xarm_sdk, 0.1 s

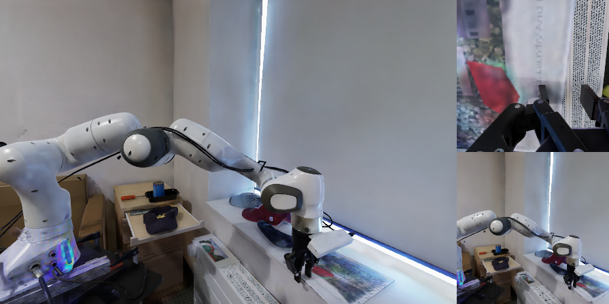R 712 355 13, 2 8 -100, -60 -80 -8, 42. Camera 771 -298 476, -45 88 -12, 89 46 2
arm.set_servo_cartesian([711.8, 355.2, 12.7, -175.6, 1.9, -36.9])
arm.set_gripper_position(405)

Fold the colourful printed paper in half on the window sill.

arm.set_servo_cartesian([717.0, 356.1, -0.1, -175.3, 0.1, -38.3])
arm.set_gripper_position(403)
